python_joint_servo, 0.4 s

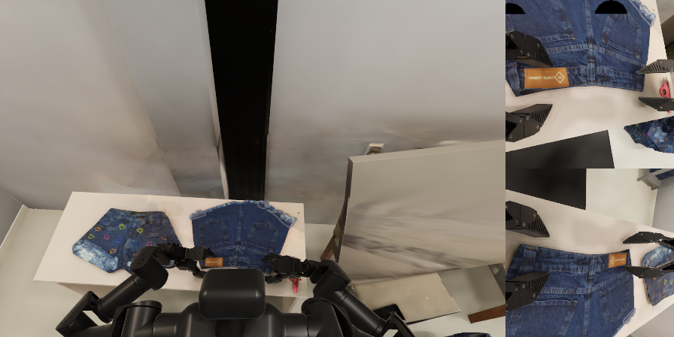R joints 27 -55 7 -142 1 31 49, 278 -112 27, 17 63 -76, 98 -8 16, 58. L joints -1 56 -25 -138 -12 40 -65, 297 115 26, 10 -50 -86, -98 9 -17, 62. Camera -81 -46 1304, 56 -1 -83, -1 -100 1
right.servo_j([0.471, -0.958, 0.130, -2.474, 0.012, 0.543, 0.856])
right.gripper.move(0.058)
left.servo_j([-0.013, 0.974, -0.444, -2.405, -0.204, 0.698, -1.134])
left.gripper.move(0.062)

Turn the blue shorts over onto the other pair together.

right.servo_j([0.461, -0.953, 0.149, -2.459, 0.021, 0.534, 0.852])
right.gripper.move(0.060)
left.servo_j([-0.013, 0.967, -0.453, -2.391, -0.209, 0.686, -1.124])
left.gripper.move(0.060)
